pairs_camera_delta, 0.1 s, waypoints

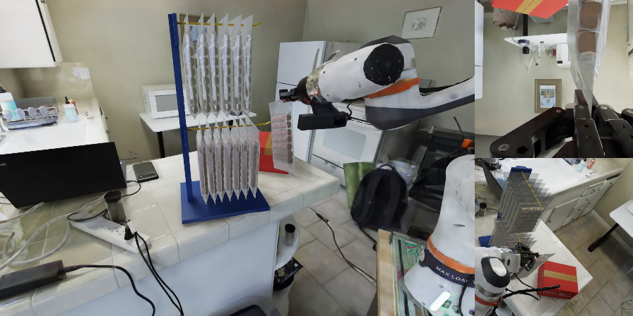R 155 -185 716, -29 -8 95, -96 10 -28, 5. Camera 466, 0 -91 -42

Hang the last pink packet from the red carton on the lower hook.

position x=+9 y=+23 z=-16 rotation rx=+9.3 ry=+1.4 rz=+1.7 grip=-5
